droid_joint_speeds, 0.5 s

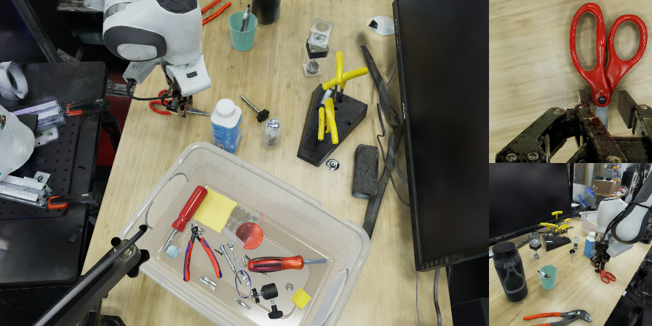R joints 15 19 0 -147 13 162 23, 405 104 15, -10 4 -99, 39 92 0, 35. Camera 517 -466 815, 3 45 -89, 100 -6 0

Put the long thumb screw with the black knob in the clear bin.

[0.19, 0.14, -0.22, 0.50, -0.26, -0.33, 0.79, 0.61]
